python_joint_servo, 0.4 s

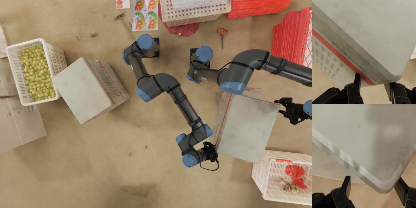R joints -202 -113 -61 -119 84 132, -247 -727 479, -4 40 -92, 78 59 22, 65. L joints -238 -138 -40 -64 122 -81, -627 -435 465, 10 -65 -75, -74 -55 38, 37. Camera -242 -56 1617, -15 8 -99, 21 -97 -11
right.servo_j([-3.534, -1.968, -1.063, -2.080, 1.463, 2.297])
right.gripper.move(0.065)
left.servo_j([-4.146, -2.415, -0.700, -1.117, 2.133, -1.416])
left.gripper.move(0.037)

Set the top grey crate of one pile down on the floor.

right.servo_j([-3.550, -2.001, -1.005, -2.113, 1.467, 2.338])
right.gripper.move(0.047)
left.servo_j([-4.131, -2.337, -0.823, -1.030, 2.106, -1.352])
left.gripper.move(0.000)
